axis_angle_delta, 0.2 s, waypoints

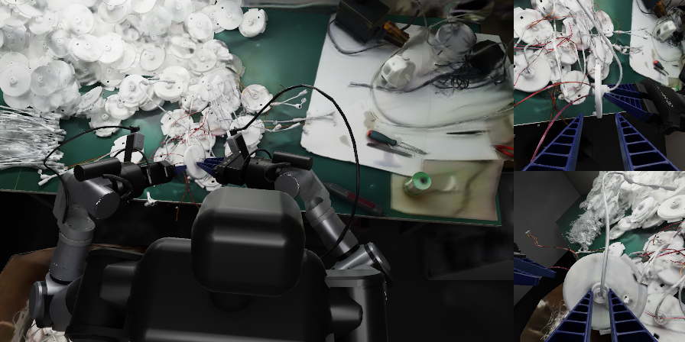R 372 132 183, 29 91 -29, 71 -41 -58, 20. L 334 187 231, 53 -49 -69, 0 -82 57, 43. Camera -39 -38 1320, 33 1 -94, 7 -100 1

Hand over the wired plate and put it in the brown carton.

right rotation: 0.89 -0.43 -0.17 0.1; gripper: 0.0
left position: 1.5 -1.6 -2.3; rotation: -0.41 0.72 -0.56 0.2; gripper: 4.4
